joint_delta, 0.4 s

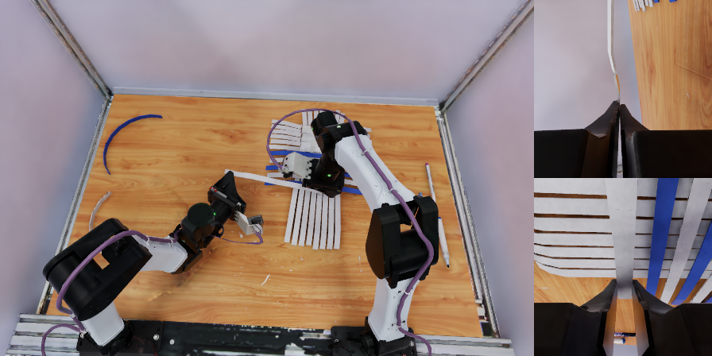R joints 16 121 99 -70 -7 -67, 368 -212 67, -8 11 -99, 99 -13 -9, 14. L joints -40 111 34 66 -10 91, 393 58 97, 85 -48 -21, -16 14 -98, 1. Camera 49 -48 855, 41 1 -91, 2 -100 0

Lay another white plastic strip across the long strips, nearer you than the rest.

R489508502454621486486 L478511519466364553499
